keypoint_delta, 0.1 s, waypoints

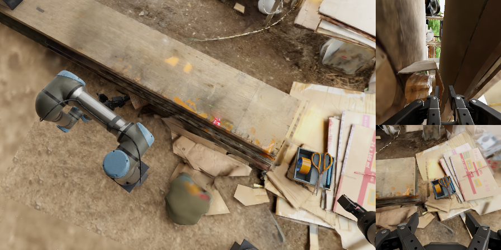R 550 828 -6, 27 87 40, 82 1 -58, 88. L -398 1449 664, 91 -12 40, -11 -99 -5, 20. Camera 1545, 0 95 31, 100 0 0

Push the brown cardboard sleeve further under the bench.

L497500498499504501498495501
